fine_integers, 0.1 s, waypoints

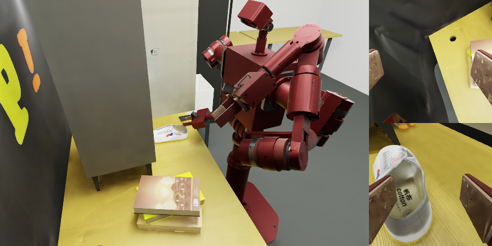R 216 -305 106, 71 -57 -41, -59 -80 8, 53. L 386 379 590, 76 0 -65, -33 -86 -38, 74. Camera 641 813 912, -29 -77 -56, -94 35 0
21571,-30497,10571,22433,-6757,14110,5280,38648,37867,58995,-25756,6981,-11964,7400

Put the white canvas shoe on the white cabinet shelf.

21980,-30414,10554,22279,-7401,14166,5190,38642,37904,58991,-25752,6971,-11953,7400
